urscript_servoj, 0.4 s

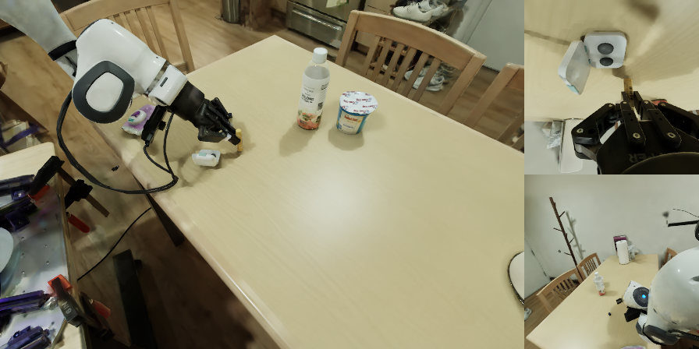R joints 73 52 -45 -143 37 198 44, 547 38 48, 58 -41 -70, 57 82 0, 15. Camera 359 -421 516, 31 54 -78, 87 -50 0
servoj([1.2682, 0.9075, -0.7809, -2.4928, 0.6371, 3.4642, 0.7739])
rq_move(212)

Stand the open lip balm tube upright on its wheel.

servoj([1.2703, 0.8994, -0.7821, -2.4964, 0.6361, 3.4528, 0.7731])
rq_move(254)
